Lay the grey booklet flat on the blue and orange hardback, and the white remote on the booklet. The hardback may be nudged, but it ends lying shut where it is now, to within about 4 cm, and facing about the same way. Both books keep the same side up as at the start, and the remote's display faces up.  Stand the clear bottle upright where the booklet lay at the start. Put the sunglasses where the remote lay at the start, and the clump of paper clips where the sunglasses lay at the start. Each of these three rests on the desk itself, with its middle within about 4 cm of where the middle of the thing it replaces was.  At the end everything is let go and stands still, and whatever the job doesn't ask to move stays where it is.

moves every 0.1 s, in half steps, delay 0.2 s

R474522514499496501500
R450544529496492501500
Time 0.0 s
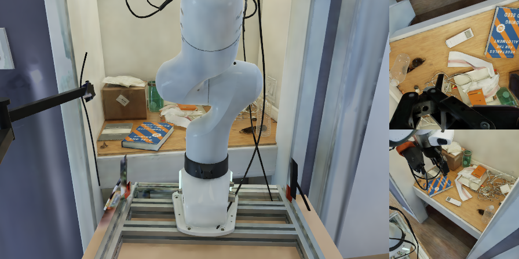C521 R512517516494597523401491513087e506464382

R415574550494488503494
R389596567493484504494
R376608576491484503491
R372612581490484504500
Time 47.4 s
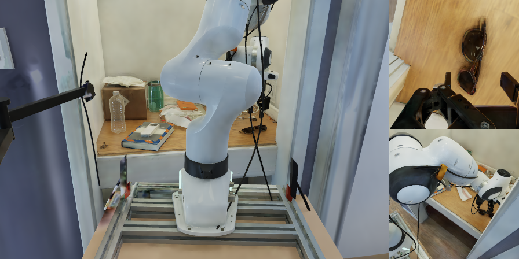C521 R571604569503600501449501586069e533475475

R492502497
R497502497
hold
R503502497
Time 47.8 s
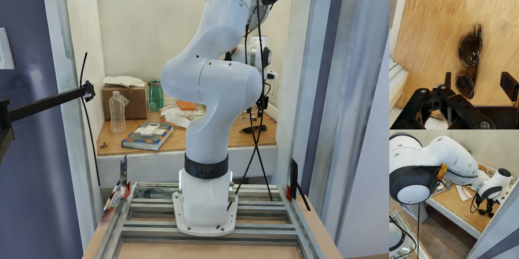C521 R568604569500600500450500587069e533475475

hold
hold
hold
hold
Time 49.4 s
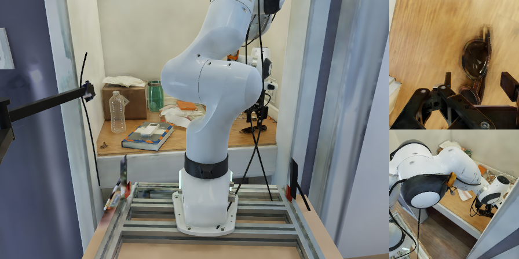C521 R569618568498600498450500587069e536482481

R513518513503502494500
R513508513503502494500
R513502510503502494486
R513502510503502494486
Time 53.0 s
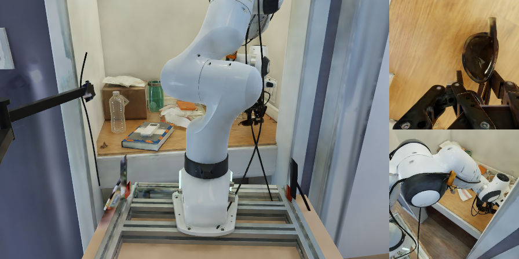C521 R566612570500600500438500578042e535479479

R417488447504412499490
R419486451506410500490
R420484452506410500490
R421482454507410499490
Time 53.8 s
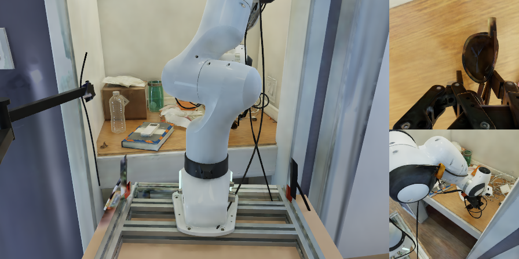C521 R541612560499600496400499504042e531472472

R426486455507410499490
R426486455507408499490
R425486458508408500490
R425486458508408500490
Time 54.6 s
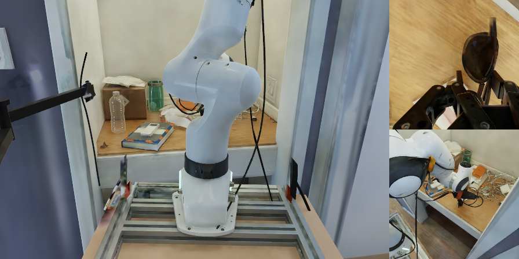C521 R516612550499600496434496425042e526467468

R444530471510430499490
R463558480508450500490
R483564489507470501490
R492562497506482503490
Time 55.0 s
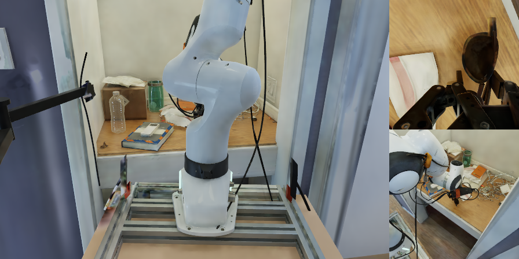C521 R506614546501600497465498406042e525467468

R494548500507490504490
R494534506507494504490
R493518510507496501490
R493508513507498501490
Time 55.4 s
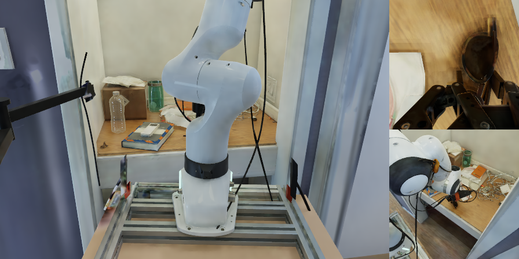C521 R506623543500600497471497404042e526470472

R491504511507498501514
R491502508507500501514
R491502508507500501524
R491502508507500501518
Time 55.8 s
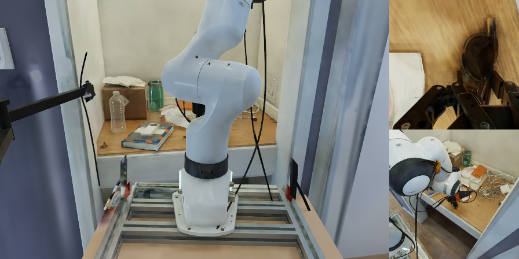C521 R506623544501600497472497404047e526470473

R493502510507500501510
R493500510507500501500
R493500510507500501500
R494502506
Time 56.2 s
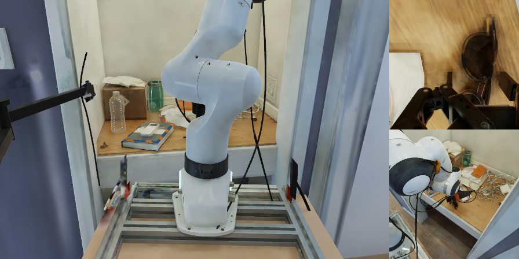C521 R506623544501600497472498404065e526470473

R496502501
hold
R499500496
R500498494
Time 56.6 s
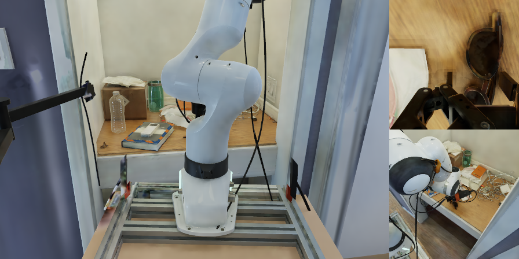C521 R505623546500600500472500404066e526471474

R501498496
R501498496
R503496497
R501496499
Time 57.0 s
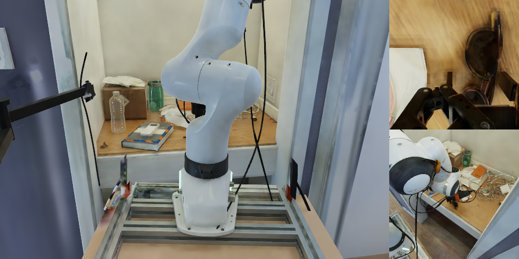C521 R505624545500600500472500404066e526471474

R503496500
R503496500
R503496500
R503496500
R501496499
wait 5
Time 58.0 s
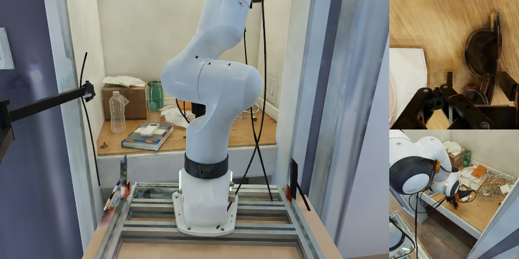C521 R505623545500600500472500404066e525470473

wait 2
R499472501
R497444500
R479406496
R465380487
R435366477496492499500
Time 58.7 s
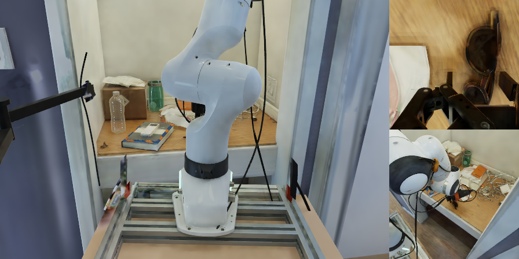C521 R504618546499600502471501404065e524467469

R413364468496488499500
R382402459496474499489
R362440456496464499489
R346474454496456504491
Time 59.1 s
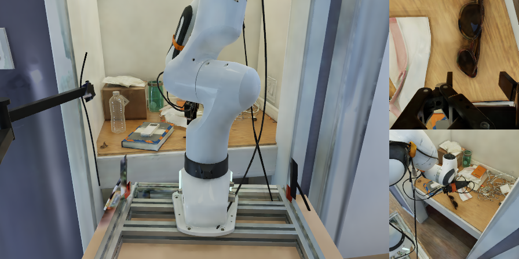C521 R492600545498600502474501403063e516460459

R336496459496452513500
R331502464494450523500
R328504470494448531500
R319506475492448544500
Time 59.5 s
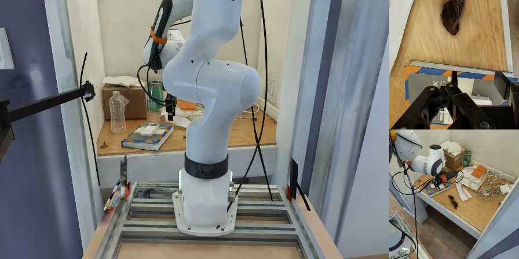C521 R470597538497600502496501400054e510458455

R311506481490448552500e539542582
R311504487485450565500e567562608
R309502491481452572500
R312512494479460568500
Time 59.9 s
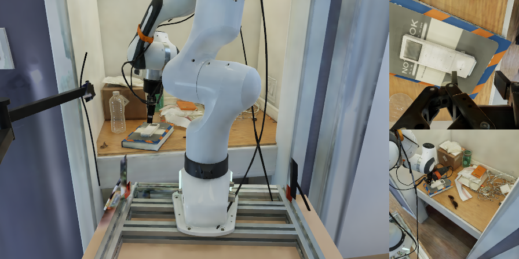C521 R447598532481598495521499402054e511461461

R315522497479468565500
R336532501484480549500
R354540500487488535500
R395532505493492521500
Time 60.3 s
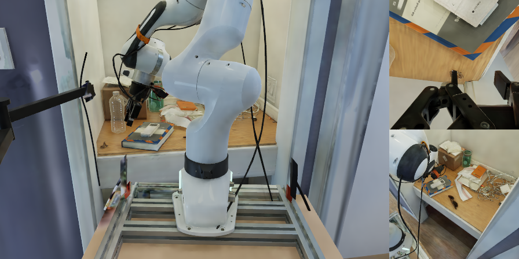C521 R425600529459590483538499407054e517470474

R432522511497494514500
R460508517500496508500
R477502520501498507500
R483502520
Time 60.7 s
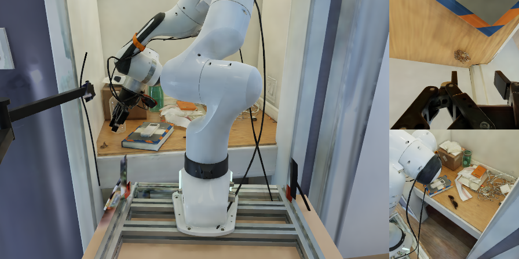C521 R414604527453586478540498408054e518478483

R483502517
R484504513
R486504508
R489504503
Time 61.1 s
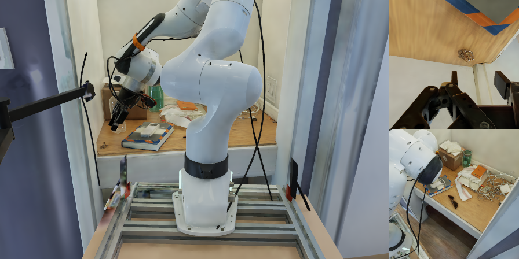C521 R413604529452585479540500408054e518479484

R494502500
hold
hold
R503496500
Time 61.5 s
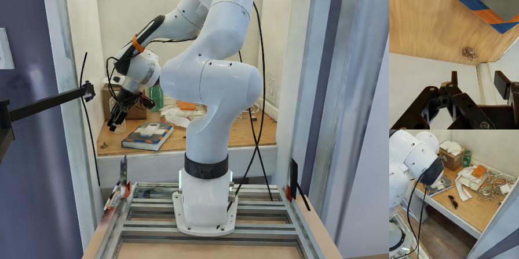C521 R411605529451584478541500409054e518480486

R503496500
R503496500
R504498499
R504498499
R504498499
R504498499
R504498499
R504498499
R503498497
R503498497
R503498497
R501500496
R501500496
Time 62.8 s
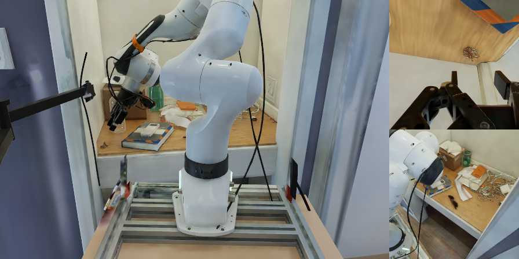C521 R412604530451585479540500408054e517480486

R501502496
R501500496
hold
hold
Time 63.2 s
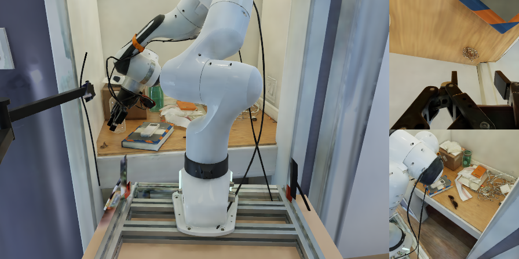C521 R412604529451585479540500408054e517480486

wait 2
R487524496
R475548491
R463568488
R452582485
R452578488
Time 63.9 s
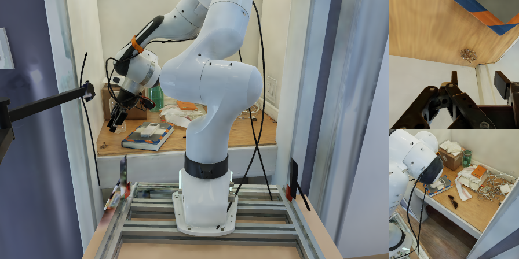C521 R411607528452585479541500409054e516481487

R455568494
R462554504
R467544510
R473532512
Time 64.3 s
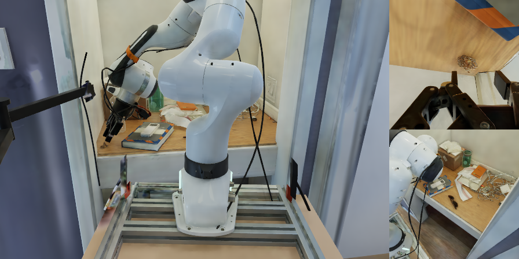C521 R407616524452585478541500409054e511485490

R479526512
R481520513500500500486
R484520513500500500486
R486516508500500500489
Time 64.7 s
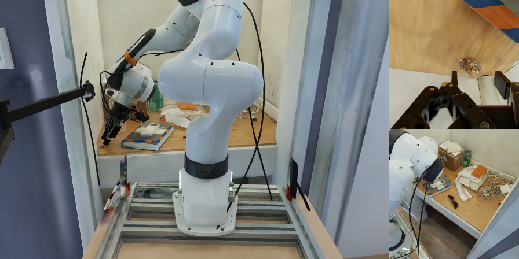C521 R405618525452585478541500409051e510488492

R487512504
R493506501
hold
hold
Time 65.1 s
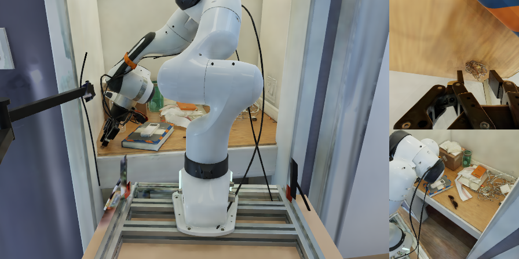C521 R403620526452585478541500409040e509490494

R503496500
R504496499
R504496499
R504496499
R504496499500500500460
R504496499500500500460
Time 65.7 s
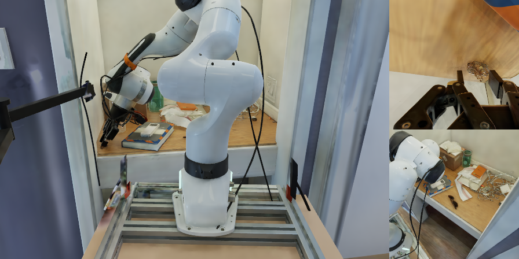C521 R403620526451585478541500409040e509491494

R504496499500500500463
R504496499500500500472
R504496499500500500481
R504498499500500500489
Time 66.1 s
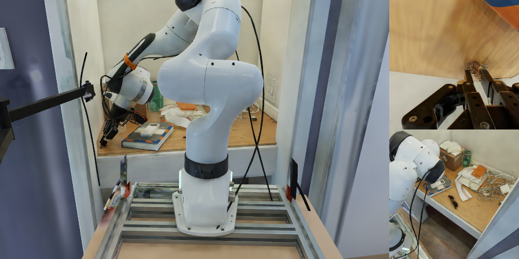C521 R403620526451585478541500409011e509491494

R503498497500500500489
R504498496500500500489
R504500496
R503500494
R501500496
hold
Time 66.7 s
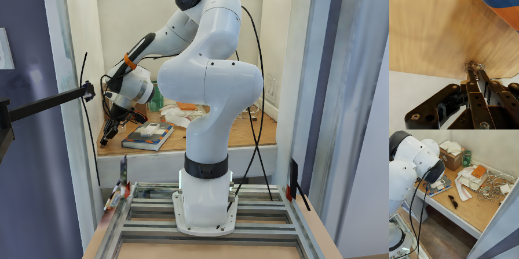C521 R404620526452585478541500409011e509490494

hold
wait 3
R503470497
R506442494
R510406493
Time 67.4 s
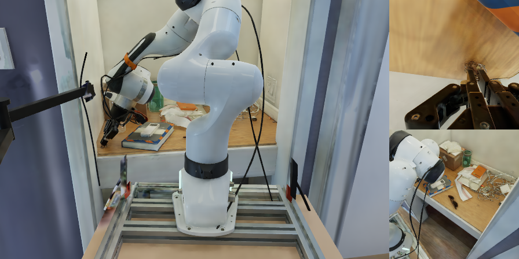C521 R403620526451585478541500409011e510489493

R516382493
R559392498496502493490
R602410507496506490490
R633448516497522483490
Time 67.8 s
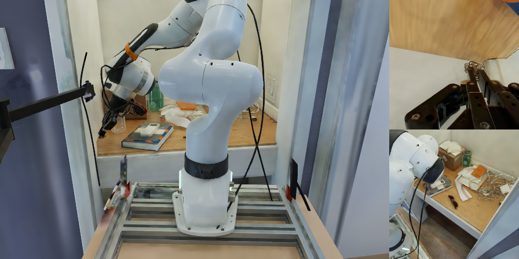C521 R403605526449584480540503408011e514482488

R645476520499534479490
R652494524500552472490
R655496530502566467490
R661492539505576465490
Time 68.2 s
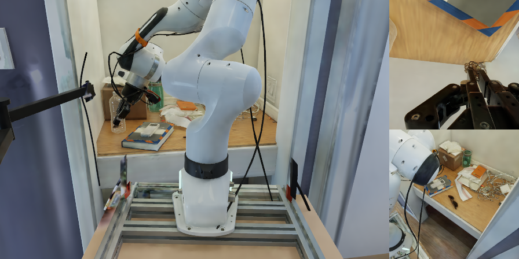C521 R423600531453587486527499404011e519472476

R669490544503580463490
R678488550500584463490
R680486553499586465490
R678484556497586472490
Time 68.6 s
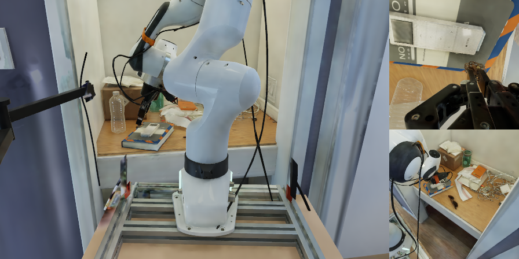C521 R448601536466594501488497401011e516463465

R672484556497586477490
R666486556497586483490
R666490556496586487490
R665494554497586494490
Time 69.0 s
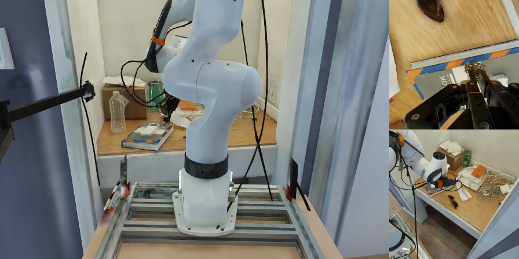C521 R476600544482598511446499416011e512458456

R663496556499586499490
R662496563504586501490
R662496568507586504490
R660498570514584506490
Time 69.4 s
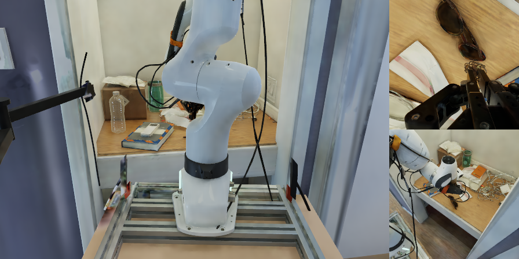C521 R504599550491598516414501449011e515458455

R659504571518584507490
R659510571523582506490
R659514571524582505490
R656516574528580500490
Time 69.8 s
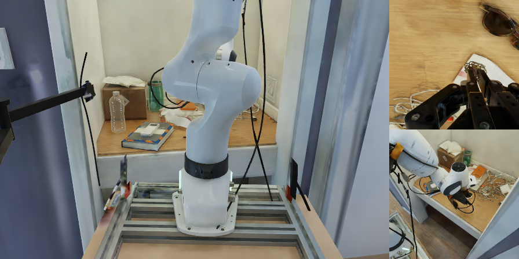C521 R530597557499596528400502491011e519459456

R655518575530580496490
R652526575530578493490
R653532577528576489490
R622566571521558488490
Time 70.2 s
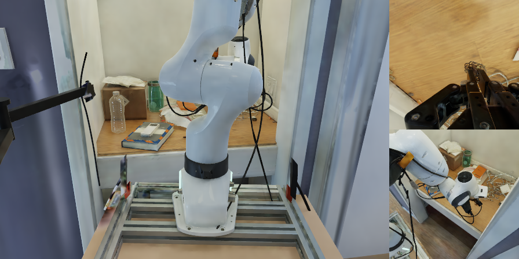C521 R555596563514591540406500534011e520463463

R593596563516540487490
R556618554509522489490
R536626543503510492490
R525606534501504493490
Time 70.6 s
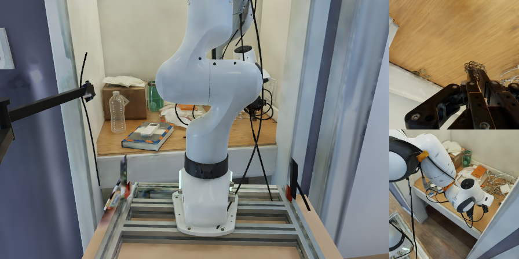C521 R569604568528586543418498557011e516471476

R518584530500502494490
R512560527
R510544524
R508530523
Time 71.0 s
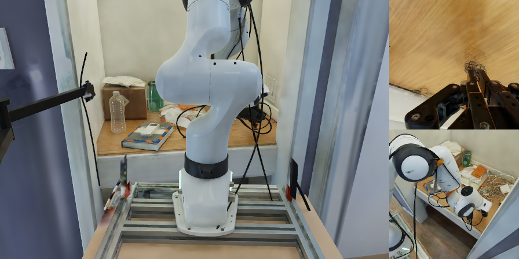C521 R571617569530585543419499559011e516480486

R508522523
R508516520500498497516
R508514520500498497516
R507514518500498497526
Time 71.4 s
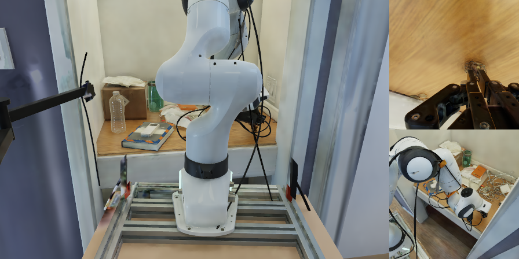C521 R571619569530585543419499559011e516482488

R507514518500498497517
R507514516500498497509
R507514513
R506512511
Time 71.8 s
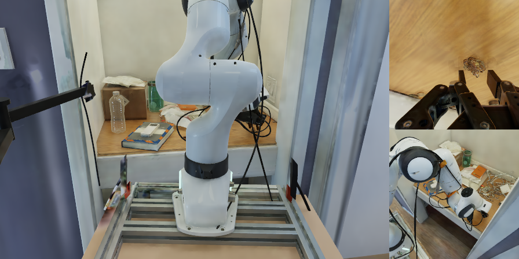C521 R571619570530585543419499559036e516483488

R506512511
R504508507
R504504504
hold
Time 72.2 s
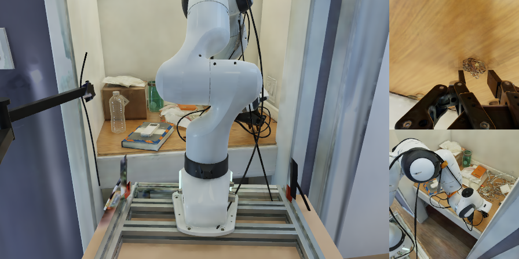C521 R571620572531585543419499559036e516484489

hold
R500496497
R499496499
R497496497
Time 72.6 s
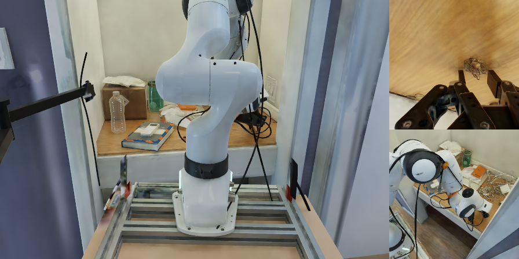C521 R572621572531585543419500558036e516485490

R497496497
R497496497
R497496497
R497496497
R497496497
R497496497
R497498497
R497498497
R499500496
R499500496
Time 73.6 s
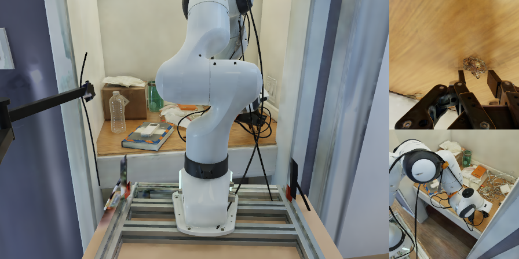C521 R572620572531584544419500558036e516485490

R499500496
R499500496
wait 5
R492480489
R483458480
R468432473
R455414471
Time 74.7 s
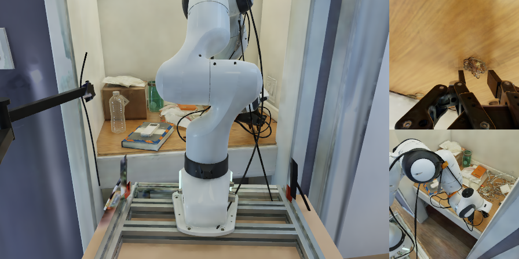C521 R571619571531584544419500558036e515483488

R441402471
R430398471
R430406474
R435414477
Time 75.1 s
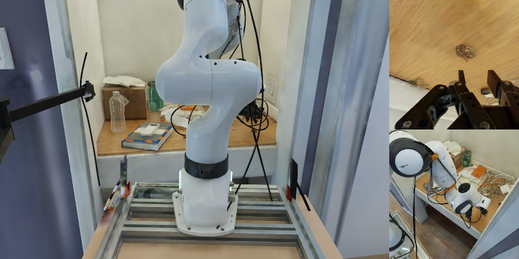C521 R565607569532584545419500558036e509475481

R458444480
R480468486
R499488490
R510494493
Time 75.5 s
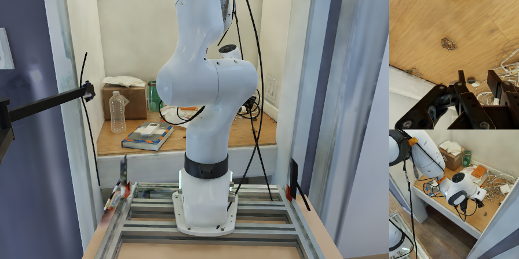C521 R556596567530584545418499558036e502467472

R511496497
R507494501
R504494504
R500496506
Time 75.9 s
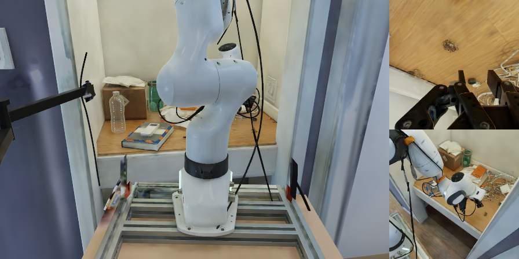C521 R557596566531585544419499558036e501466471

R500496506
R500498506
R503498506
R503498506
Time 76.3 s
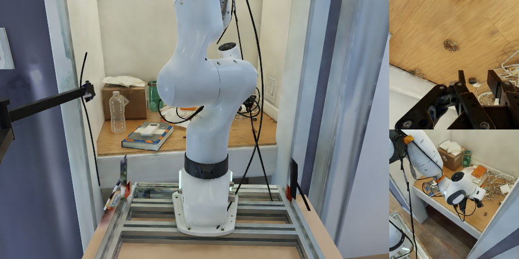C521 R557596566531585543419500558036e501466471

R501498504
hold
hold
hold
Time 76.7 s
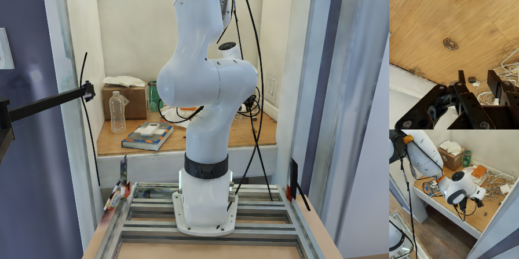C521 R557596566531585543419500558036e501466471

hold
hold
hold
hold
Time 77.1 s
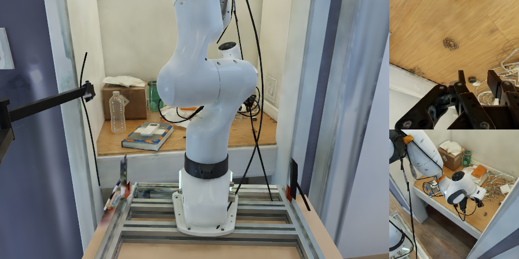C521 R557596566531585543419500558036e501466471

hold
hold
hold
hold
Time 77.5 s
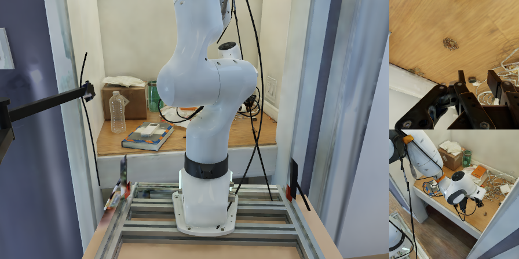C521 R557596566531585543419500558036e501466471

hold
hold
hold
hold
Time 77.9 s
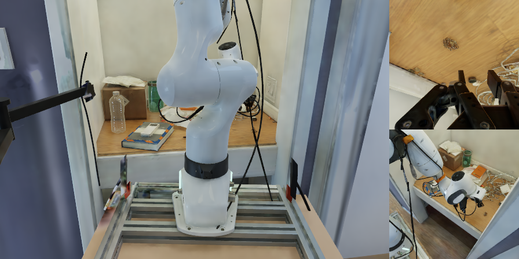C521 R557596566531585543419500558036e501466471

done
